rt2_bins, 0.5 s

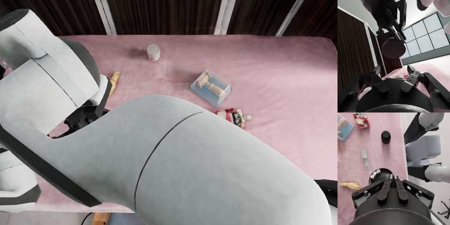R 423 149 275, -22 -16 -96, -97 17 19, 4. L 467 169 191, 32 -89 32, -87 -41 -28, 85. Camera 224 -40 862, 39 1 -92, -3 -100 -2

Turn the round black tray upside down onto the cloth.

0 128 128 128 128 128 128 255 128 122 132 116 123 130 1
